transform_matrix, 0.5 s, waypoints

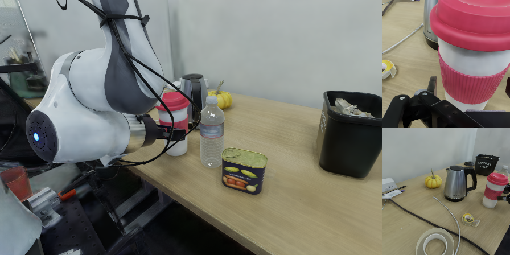R 410 30 86, 84 35 -42, 38 -93 0, 87. Camera 116 -400 355, 59 67 -46, 74 -68 -5
matrix: 0.384 0.380 0.842 0.410 0.158 -0.925 0.346 0.030 0.910 0.000 -0.415 0.086; gripper: 0.087

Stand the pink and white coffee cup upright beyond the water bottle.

matrix: 0.390 0.385 0.837 0.435 0.162 -0.923 0.349 0.039 0.907 0.000 -0.422 0.068
